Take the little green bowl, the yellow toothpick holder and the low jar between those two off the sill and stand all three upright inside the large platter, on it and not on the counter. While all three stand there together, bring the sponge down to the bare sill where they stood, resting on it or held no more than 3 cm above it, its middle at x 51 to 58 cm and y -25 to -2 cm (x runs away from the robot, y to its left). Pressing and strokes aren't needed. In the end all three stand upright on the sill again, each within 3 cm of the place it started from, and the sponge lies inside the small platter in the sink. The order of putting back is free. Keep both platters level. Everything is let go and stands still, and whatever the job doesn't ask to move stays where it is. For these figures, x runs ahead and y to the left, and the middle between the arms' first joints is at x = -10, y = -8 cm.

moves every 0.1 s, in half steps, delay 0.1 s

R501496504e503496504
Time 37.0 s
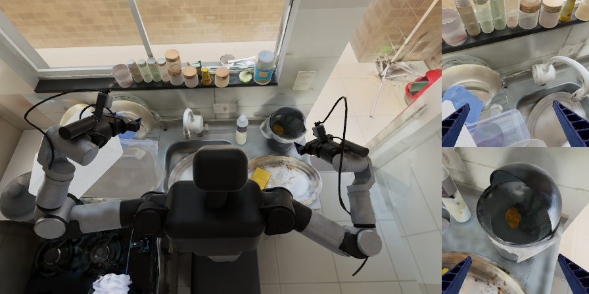C563 R593742382468556576591497541104e611713266 L410683375518557580597503477103e371685281

R498486514e508486513
R494470529e514470528
R491454544500500498500e519456544
R482440557e519444558
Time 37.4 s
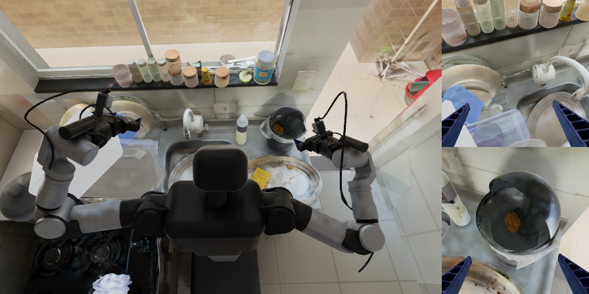C563 R593738386468557576591497541104e613708271 L410683375518557580597503477103e371685281

R470428567502500498500e516432566
R455420574e510424575
R437414578504498497500e501418583
R419410579506496499500e489414587
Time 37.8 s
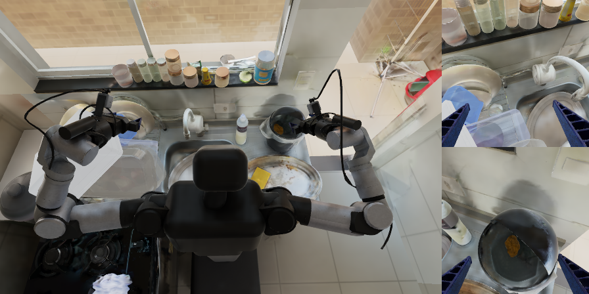C563 R585723401469557576591496541104e615694285 L410683375518557580597503477103e371685281

R400410576504494499500e477414590
R385416570502494502500e464416593
R372422562503494504500e454422586
R364436551503492504500e446430581
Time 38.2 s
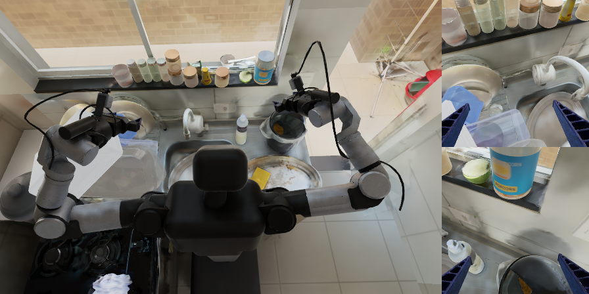C563 R566707414466555576590495543104e611678302 L410683375518557580597503477103e371685281

R362442539503490504500e440434570
R367454529501492504500e439444562
R380464520501494504500e441456552
R399474512500492502500e450466540
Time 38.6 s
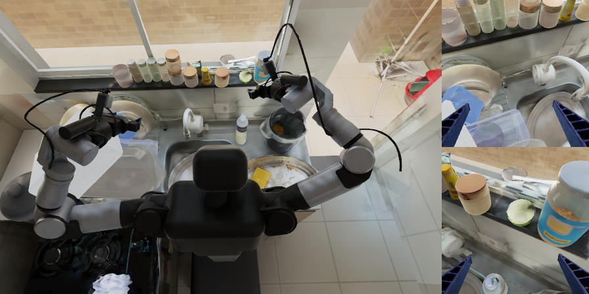C563 R537695423460554574588498548104e599664317 L410683375518557580597503477103e371685281

R426482505500494502500e462478528
R456488503e478488516
R484494500e491494505
hold
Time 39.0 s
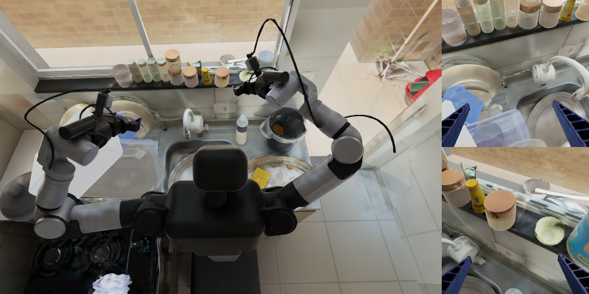C563 R521692424456553573586500552104e591659323 L410683375518557580597503477103e371685281

hold
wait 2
R500508510500502498500e493496505
R501528530501510492500e474488516
R506548552504518483500e454478527
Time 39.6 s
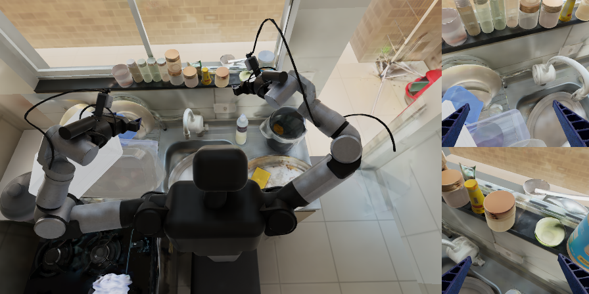C563 R520693426458553574587499550104e589658325 L410683375518557580597503477103e371685281

R507556560507520479500e440474529
R507550558511518478500e436476528
R507538545511512480500e444480521
R504522528508506487500e463488512
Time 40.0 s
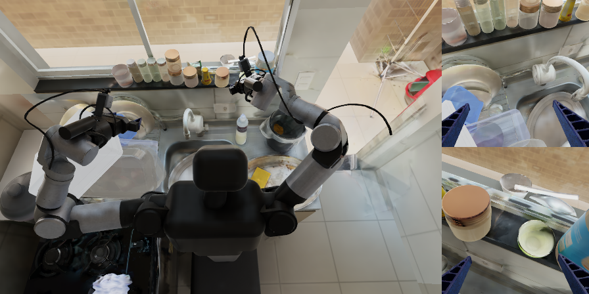C563 R521702437475553581591486538104e579654330 L410683375518557580597503477103e371685281

R504508512503502495500e486494502
hold
hold
hold
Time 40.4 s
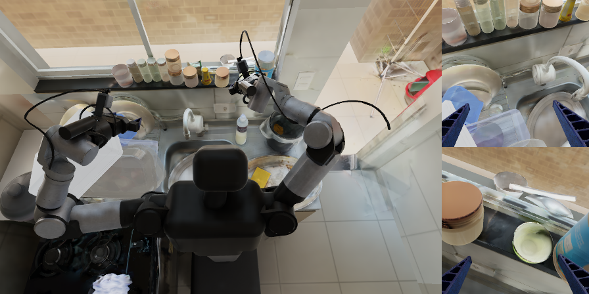C563 R522705440479552583591480535104e574652331 L410683375518557580597503477103e371685281

hold
R499502506500500500460
R498506512500500500460
R498510512500500500460
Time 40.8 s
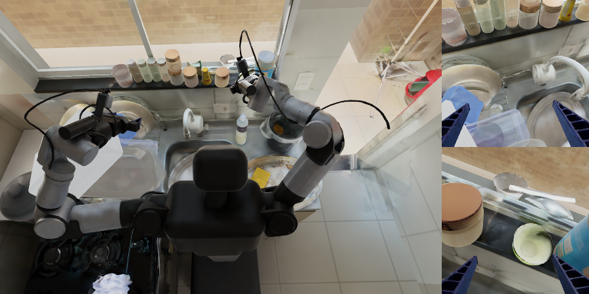C563 R522705441479552583591479535090e574652331 L410683375518557580597503477103e371685281

R498508510500500500460
R498508510500500500468
R498508510500500500484
R498508510
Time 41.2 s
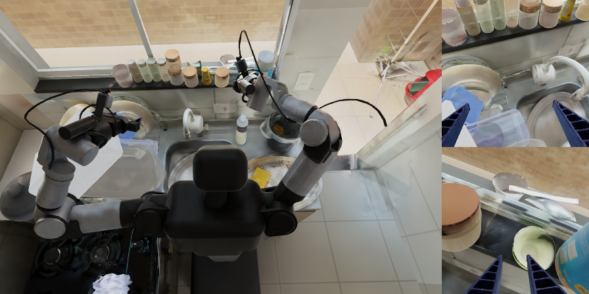C563 R521707443479552583591479535029e572653333 L410683375518557580597503477103e371685281

R498506510
R496510517
R495514523
R495516521
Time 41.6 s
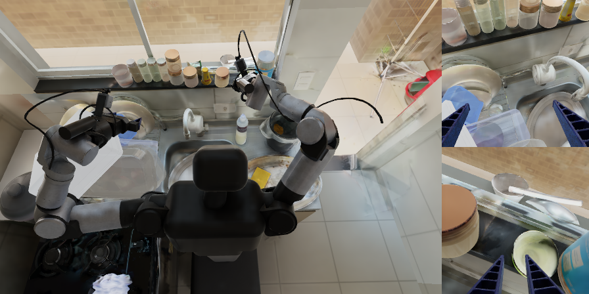C563 R520708446479551583591479535027e571654335 L410683375518557580597503477103e371685281

R495514519
R498508510500500500474
R501504504500500500474
R500500500500500500487
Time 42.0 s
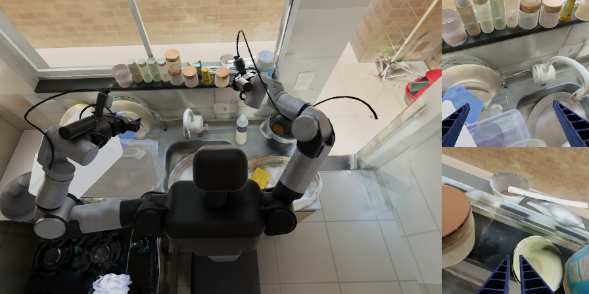C563 R520710449479552583591479535009e568656338 L410683375518557580597503477103e371685281

R500502500500500500495
R500502500500500500495
R500500500500500500495
R500478500
R500456500
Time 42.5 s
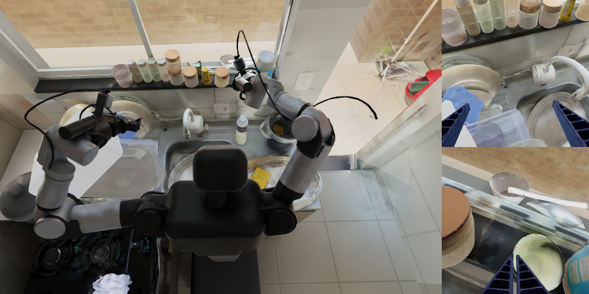C563 R520710449479552583591479536006e568656338 L410683375518557580597503477103e371685281

R500462502
R500484502
hold
hold
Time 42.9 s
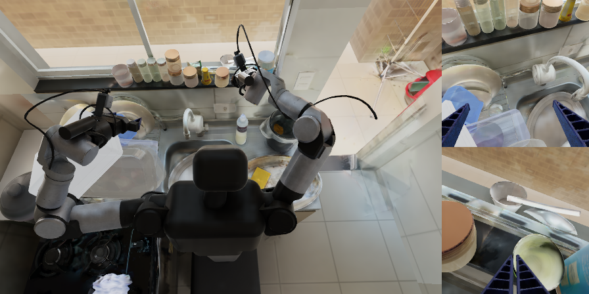C563 R519705449479552583591479536006e569655337 L410683375518557580597503477103e371685281

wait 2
R500496502e500500500
R501488506506496501495e506500497
R500478510512492500495e511500494
R500468512516490502495e517500491
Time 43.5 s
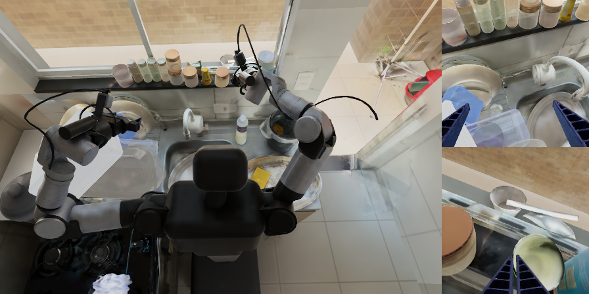C563 R520703451478549584591478537006e570655337 L410683375518557580597503477103e371685281

R494456511523484503495e523500488
R491454505525480502495e528500486
R483454496525476502495e530502483
R475456484525468502495e533504481
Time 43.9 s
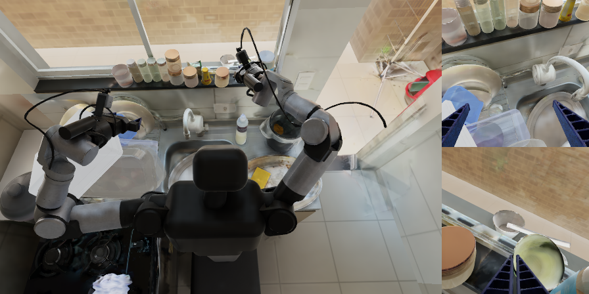C563 R518693452466534588586473544006e575655334 L410683375518557580597503477103e371685281

R471466466523464503495e537504478
R466478449520460499495e539506476
R459494429516454498495e539508476
R460506411510452497495e538510474
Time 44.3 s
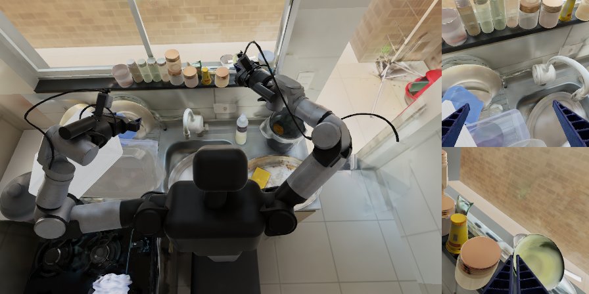C563 R511686444441519579571465561006e582657330 L410683375518557580597503477103e371685281

R464526394505450493495e538512474
R467540378501448492495e538514472
R477556366495448491495e536516472
R486566358490448489495e535516474
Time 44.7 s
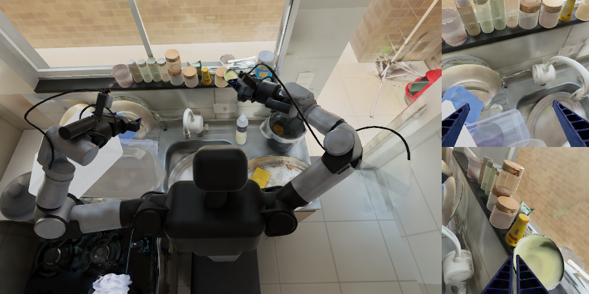C563 R503692420417521552541460582006e591659324 L410683375518557580597503477103e371685281

R500574354488450486495e533518475
R510576355485454484495e531518475
R519574360483456484495e527518478
R528570368483460484495e523518480
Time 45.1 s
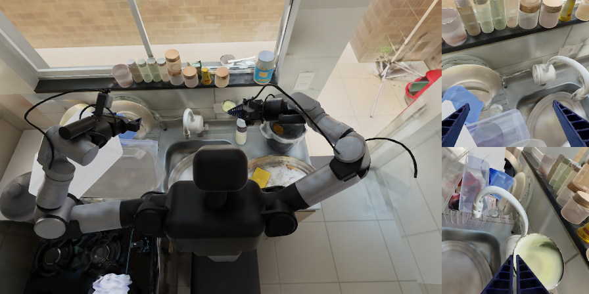C563 R504707390407533517505466594006e597663319 L410683375518557580597503477103e371685281

R533564384483468484495e521516481
R533554400486472486495e518514483
R530542419488476490495e512512488
R524530444491484491495e509510493
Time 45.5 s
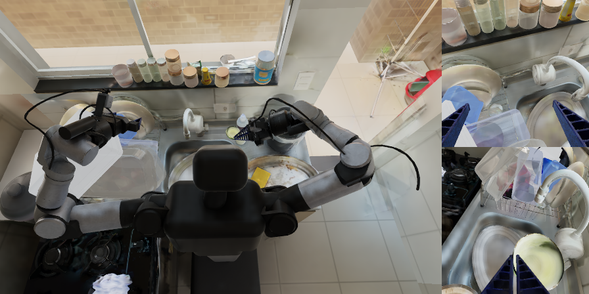C563 R511720366410544491479477595006e601666315 L410683375518557580597503477103e371685281

R513518468495492495495e505506495
R504506485e502502498
R501502494
hold
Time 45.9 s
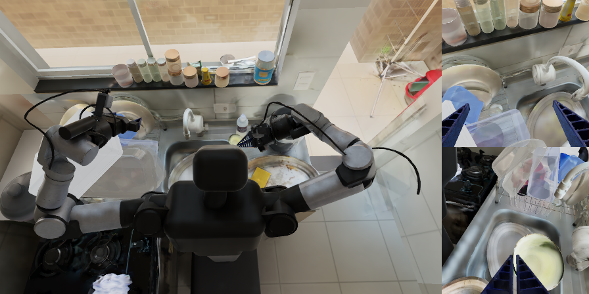C563 R513723361412546485474481595006e603667314 L410683375518557580597503477103e371685281

hold
hold
R513506506500502500495e504504499
R545522530503510504495e517522489
R594548556507524507495e535546474
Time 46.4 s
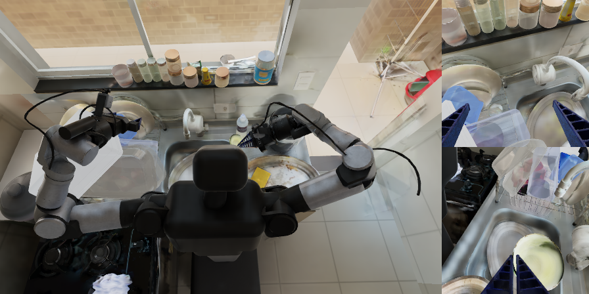C563 R515724362412545486475480595006e604669313 L410683375518557580597503477103e371685281

R639584562507536509495e546564455
R675618544507542505495e547578440
R698650508502546500495e543584423
R705672463497546496495e531582410
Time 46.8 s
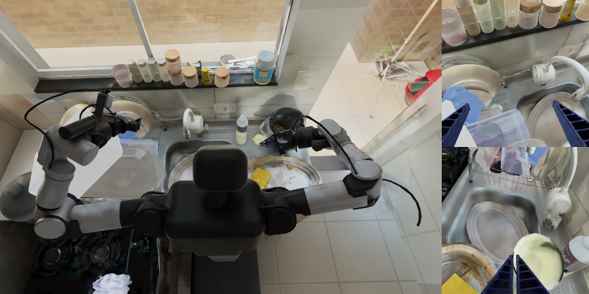C563 R546743372410541512500472596006e612682302 L410683375518557580597503477103e371685281

R687684411493542491495e520578406
R653670377488538490495e506566404
R616646361486530490495e497552413
R576608375487520492495e492538432
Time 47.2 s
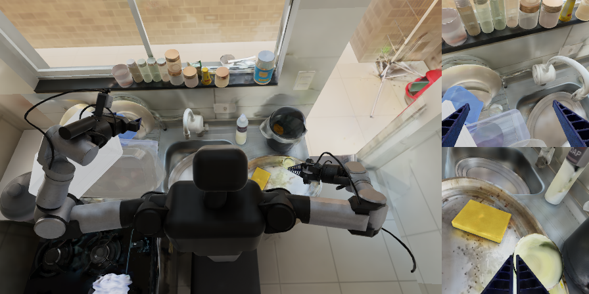C563 R581779353419548534525475594005e616697284 L410683375518557580597503477103e371685281

R542562419491512495495e494520460
R515524467496506499495e498508486
R503504493
hold
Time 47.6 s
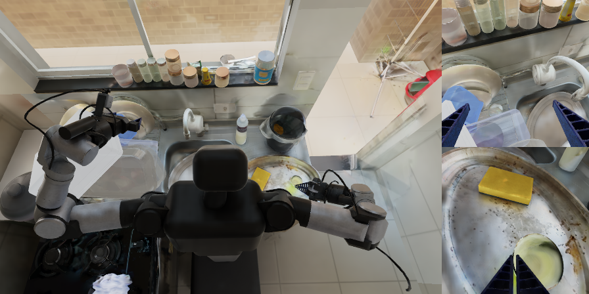C563 R589790339423552538531479593005e615701276 L410683375518557580597503477103e371685281

hold
hold
R503516491
R504532483
R502528488
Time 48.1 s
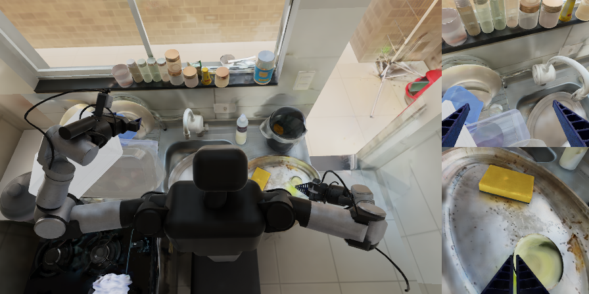C563 R589792337423552538532479593005e615703275 L410683375518557580597503477103e371685281

R502516498
R502506502502500500521
R500502500500500500521
R500502498500498500515
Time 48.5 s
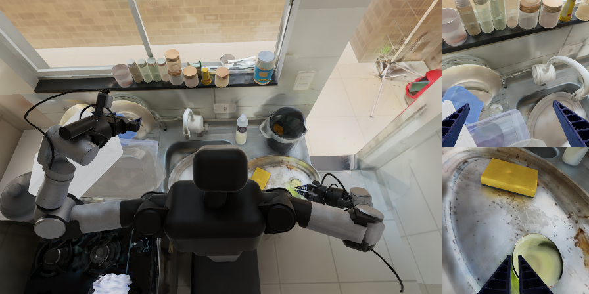C563 R589795337423552538532479592010e615706275 L410683375518557580597503477103e371685281

hold
hold
hold
hold
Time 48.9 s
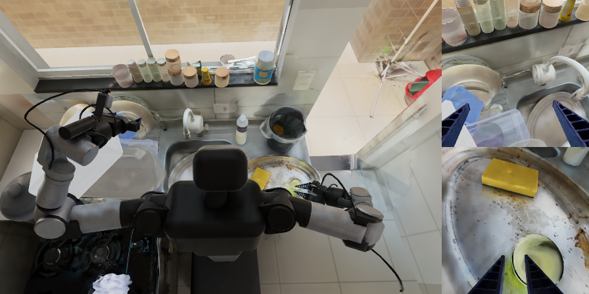C563 R589795337423552538531479593025e615706275 L410683375518557580597503477103e371685281

R508468497
R512436496
R485432521500502500500
R458440541498504500500
R442436555496506503500
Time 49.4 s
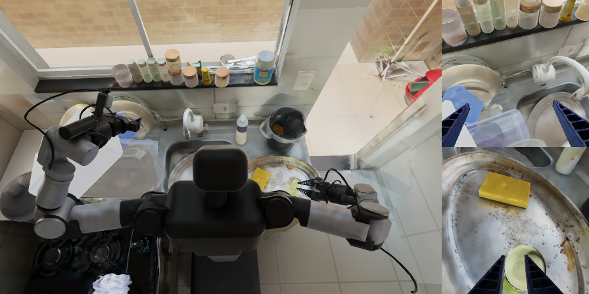C563 R588784339424552539533479592025e614696275 L410683375518557580597503477103e371685281

R437432564496508503500
R434432571498508502500
R436434571498508502500
R436434571498508502540
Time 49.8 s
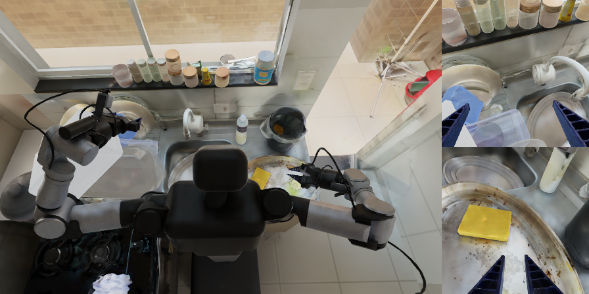C563 R576771353426552543540483590025e613687275 L410683375518557580597503477103e371685281

R436436573498508502540
R435438575498508502540
R437438574498508500522
R436438573498508500509
